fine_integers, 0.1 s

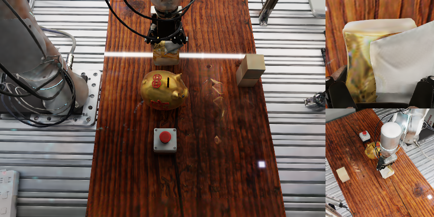R 356 180 59, 2 1 -100, 100 1 2, 83. Camera 354 -372 803, -1 38 -92, 100 2 0
35615,18013,5897,22115,22257,367,8255

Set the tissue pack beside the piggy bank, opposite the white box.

34812,17187,2203,22221,22173,-35,4285
